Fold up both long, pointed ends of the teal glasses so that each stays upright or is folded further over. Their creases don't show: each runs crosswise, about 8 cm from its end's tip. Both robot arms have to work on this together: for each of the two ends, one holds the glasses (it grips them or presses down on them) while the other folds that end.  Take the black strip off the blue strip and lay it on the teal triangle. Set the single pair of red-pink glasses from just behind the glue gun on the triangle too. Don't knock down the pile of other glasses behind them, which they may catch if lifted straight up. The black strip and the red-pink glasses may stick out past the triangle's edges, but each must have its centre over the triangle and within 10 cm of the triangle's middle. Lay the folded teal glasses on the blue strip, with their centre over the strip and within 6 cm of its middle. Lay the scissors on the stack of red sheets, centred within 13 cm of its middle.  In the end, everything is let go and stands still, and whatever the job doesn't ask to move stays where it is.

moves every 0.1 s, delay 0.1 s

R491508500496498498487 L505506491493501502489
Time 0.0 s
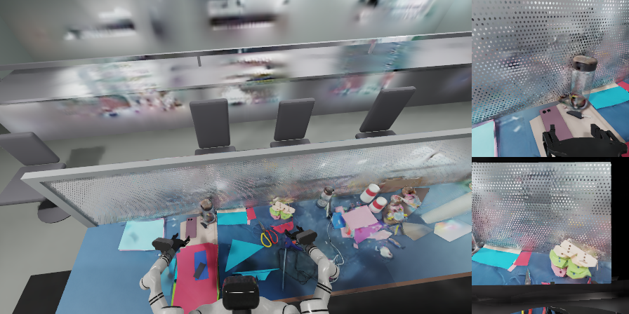C549 R579803375475557578595499532067e575766266 L417805367517559579597503477066e430765257

R482517500492497497487 L509512481487502504488
R476520500491495496491 L511514477484504506492
R476521500490495496500e512496509 L510515476483504506500e478493501
R475522500490495496500e516495511 L511514477483504506500e475492503
R481521501491495494500 L506514475483504507500
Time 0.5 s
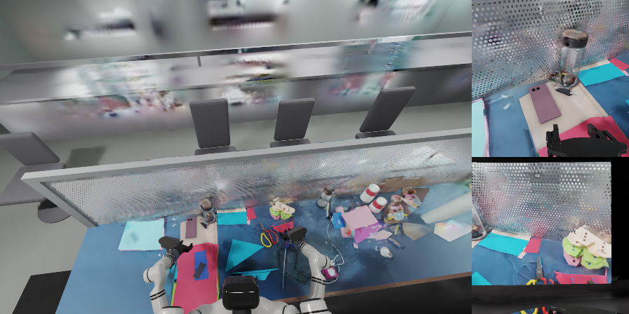C549 R568813375473571565592499538054e577765271 L423812355516580558596502472055e426764260

R480522501490496495500 L508513476484505507500
R476521500489495496500 L510513477484505506500
R476521500490495496500e506493523 L510513477483504506500
R476521500491496496500e507492522 L510513477483504506500e491493522
R481521502496498496500 L511513478484504506500e492493522
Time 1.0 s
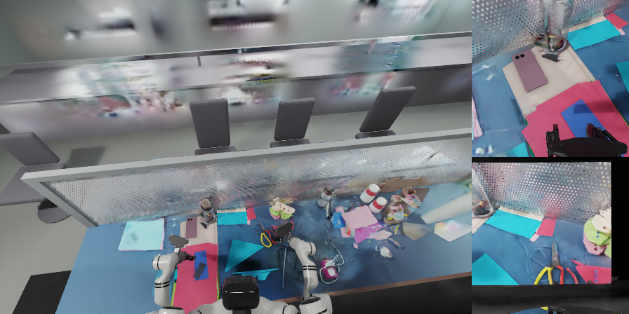C549 R556825374475584549590501545054e578763280 L429820341510595529593502464055e421761269

R481522503 L508513477484504507500
R477525500 L509512479483504506500
R477524499e497500502 L510512481483503505500
R485513500e507497503 L507506491491502503500
R498503501 L507508492497502501500
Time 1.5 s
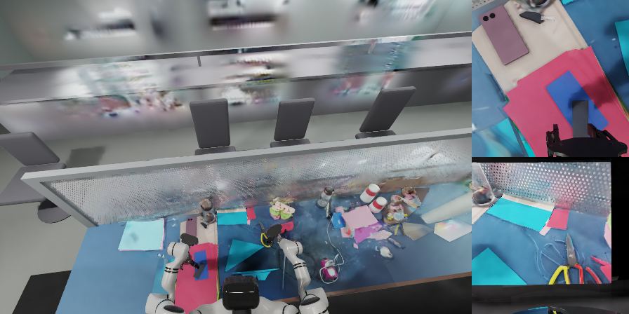C549 R546836375475584548589500545054e576763282 L433826331501600503591500459055e421759279

R503499502 L506512488498501501500
L508513486497500500500e498501494
Re512495503 L506511491e495500494
Re514495504 L501509494
R504499502 L500508494
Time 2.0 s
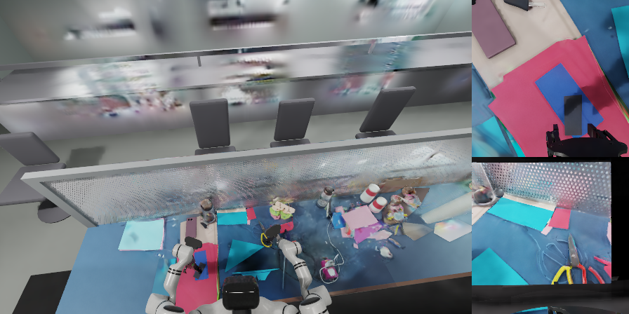C549 R547835375476584548589499545054e579762283 L436832326500600500591500458055e422760277

L502507495
R498501499 L503506496
R499501499 L503506496
Re512495504 L502506496e494499496
Re512494504 L503506496e493498497
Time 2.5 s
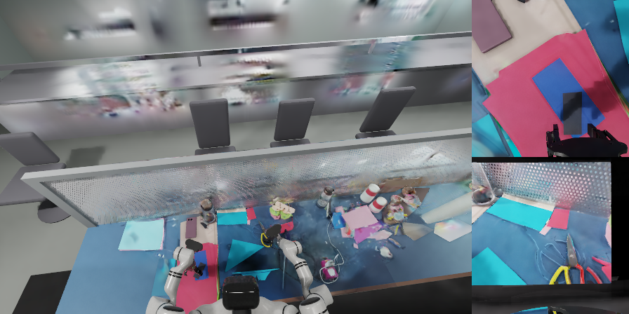C549 R546835375476584548589500545054e580761284 L437835324501600500591499459055e422761275

R503500501 L498503498
L498501499
hold
hold
hold
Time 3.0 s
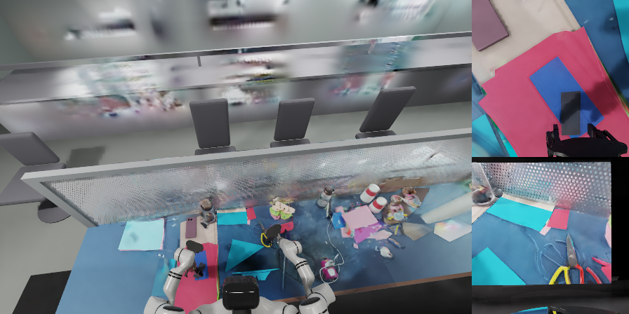C549 R547835375476584548589499545054e582760284 L437836324501600500591499458055e421760274

hold
hold
hold
R500502502
R500504504500499501500
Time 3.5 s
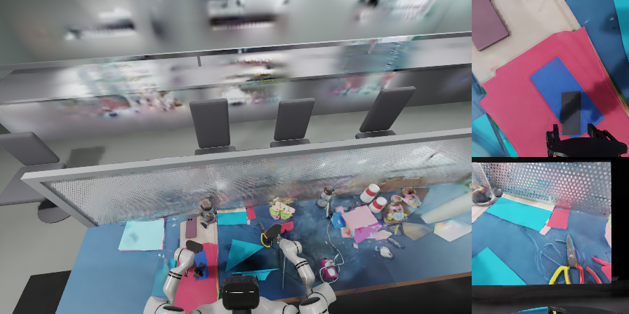C549 R547836375476584548589500545054e583760285 L437836324500600500591500459055e420760274

R500504504
R501504504
R501504505
R500503504e504495507
R499503505500499500500e504495508
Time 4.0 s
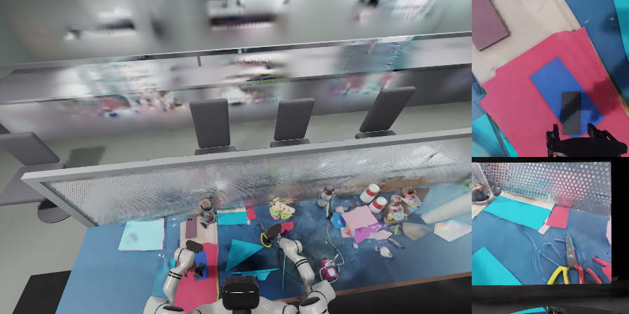C549 R547838377475584548589501546054e583759287 L437836324500600500591500459055e420760274

R502504506
R502503505
R500503503
R500505501
R499505500
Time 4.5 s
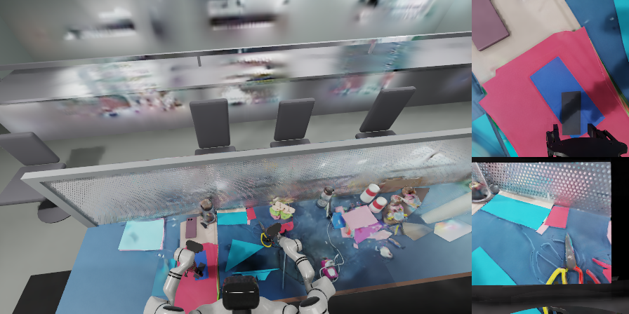C549 R548841379475584548588500547054e583758289 L437836324500600500591500459055e420760274

R498503500
R498502500
R498503500
R498503500e503497503
R498503500e504497503
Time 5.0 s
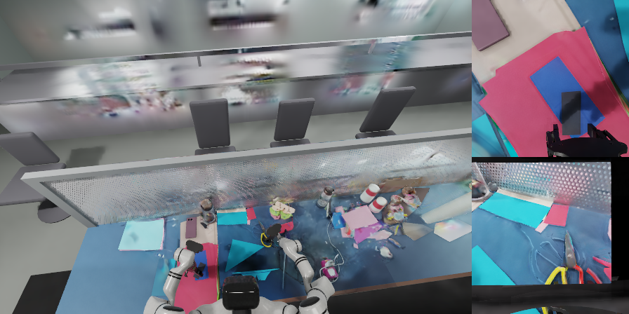C549 R547843379474584547588501547054e583758289 L437836324500600500591500459055e420760274

R502502501
R501502500
R500503500
R500504499
R499505498
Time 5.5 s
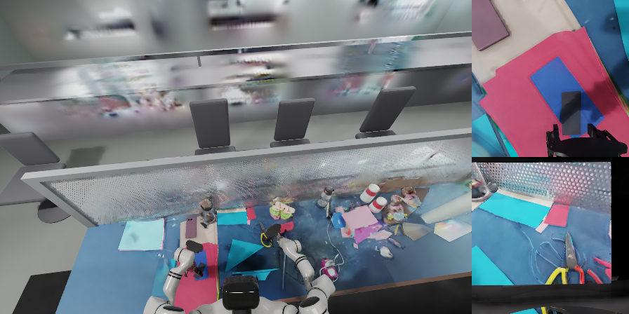C549 R548843380475584548588500547054e584757290 L437836324500600500591500459055e420760274

R500500500500500500500
R500500500
hold
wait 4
R500501499500500500460
R500501499500500500460
